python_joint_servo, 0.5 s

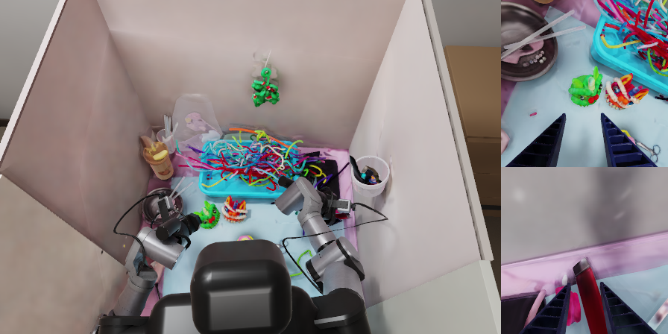R joints -45 -18 25 -49 8 92 40, 403 -389 15, -4 -72 -70, -96 22 -17, 36. L joints -12 23 -16 -131 16 91 36, 380 139 148, 56 -16 -81, 24 -91 35, 45. Camera -20 -38 1319, 44 -2 -90, -7 -100 -1
right.servo_j([-0.790, -0.316, 0.428, -0.854, 0.140, 1.604, 0.703])
right.gripper.move(0.036)
left.servo_j([-0.204, 0.404, -0.286, -2.295, 0.284, 1.587, 0.629])
left.gripper.move(0.045)

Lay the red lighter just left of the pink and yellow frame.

right.servo_j([-0.806, -0.307, 0.428, -0.816, 0.141, 1.587, 0.706])
right.gripper.move(0.000)
left.gripper.move(0.044)
